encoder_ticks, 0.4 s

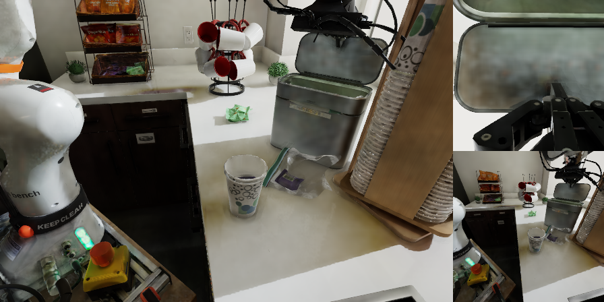R joints 25 16 -62 -103 59 140 -66, 663 -348 316, 71 -4 -71, 5 100 0, 0. Camera -80 -517 419, 68 49 -55, 59 -81 0
2329,2233,1344,876,2720,3647,1295,0

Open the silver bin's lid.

2339,2226,1337,871,2705,3648,1303,40
